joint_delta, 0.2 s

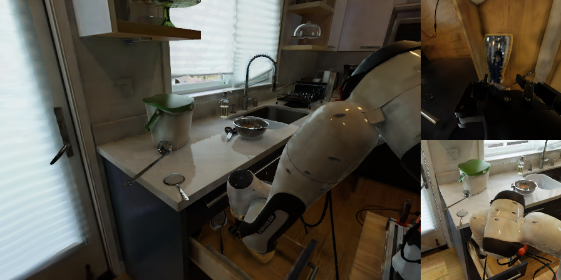R joints 73 53 -42 -131 33 163 18, 482 102 -203, 14 -39 -91, 18 91 -37, 76. Camera 167 664 419, 62 -69 -37, -74 -67 1

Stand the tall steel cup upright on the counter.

R527569475543481464545499
